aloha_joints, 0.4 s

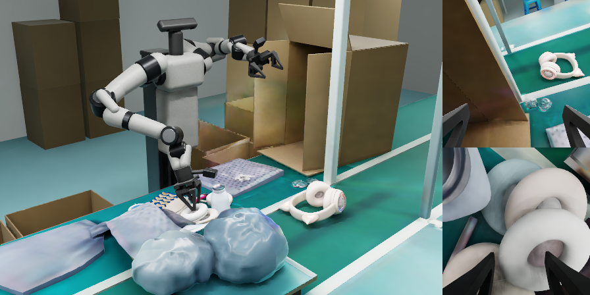R joints -24 68 -34 -116 43 55 -7, 455 -284 63, 38 8 -92, 59 -79 18, 48. L joints -153 119 -126 -141 78 40 11, 280 261 415, 93 -3 -37, -14 -95 -28, 89. Camera 1647 -1211 818, -71 62 -34, 66 75 0
[-2.666, 2.085, -2.200, -2.456, 1.361, 0.693, 0.199, 0.99, -0.412, 1.180, -0.599, -2.020, 0.749, 0.960, -0.121, 0.54]

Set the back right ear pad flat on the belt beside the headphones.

[-2.666, 2.085, -2.200, -2.456, 1.361, 0.693, 0.199, 0.99, -0.407, 1.176, -0.606, -2.019, 0.738, 0.954, -0.119, 0.00]
